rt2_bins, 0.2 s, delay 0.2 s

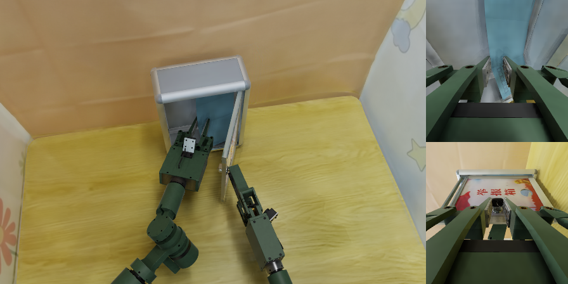R 434 -47 141, 97 22 0, 0 1 -100, 21. L 618 14 82, 89 -33 -31, -34 -94 1, 22. Camera 67 47 953, 49 -6 -87, -11 -99 0

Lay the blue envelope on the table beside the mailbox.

0 128 128 128 128 128 128 197 121 128 129 127 128 112 232
